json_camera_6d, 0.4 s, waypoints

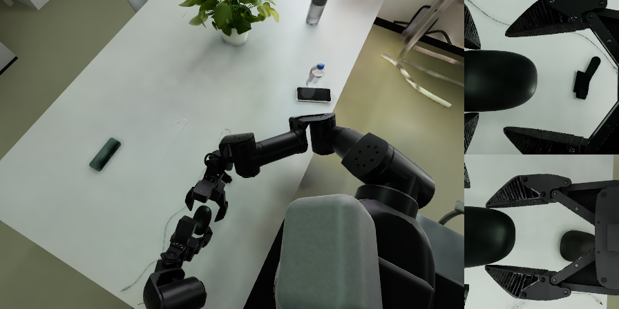R -108 230 898, -26 83 49, -92 -37 13, 92. L -119 254 897, 23 -23 95, 92 37 -13, 64. Camera 1023, 0 -34 -94
{"right": {"position": [-0.108, 0.230, 0.898], "rotation": [-0.290, 0.413, -0.863, -0.920, -0.370, 0.132], "gripper": 0.092}, "left": {"position": [-0.119, 0.254, 0.897], "rotation": [0.324, -0.899, -0.294, 0.917, 0.375, -0.134], "gripper": 0.064}}

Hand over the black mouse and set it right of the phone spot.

{"right": {"position": [-0.109, 0.233, 0.899], "rotation": [-0.290, 0.413, -0.863, -0.920, -0.370, 0.133], "gripper": 0.052}, "left": {"position": [-0.119, 0.254, 0.897], "rotation": [0.323, -0.900, -0.294, 0.918, 0.373, -0.134], "gripper": 0.045}}
